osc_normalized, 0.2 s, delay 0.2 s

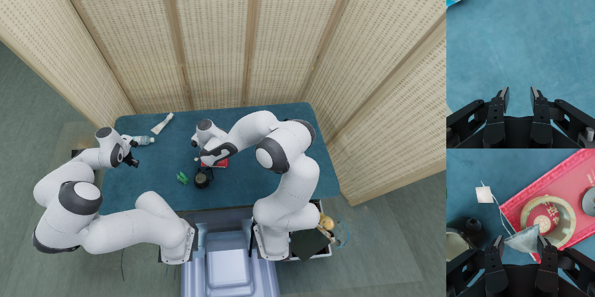R 391 66 95, 0 -1 -100, 80 -61 0, 46. L 351 502 127, 0 0 -100, -38 -92 0, 32. Camera -190 -9 1214, 50 0 -87, -4 -100 -2

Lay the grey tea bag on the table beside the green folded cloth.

[-0.009, -0.171, 0.000, 0.000, 0.000, 0.000, 0.86, 0.000, 0.000, 0.000, 0.000, 0.000, 0.000, 0.24]
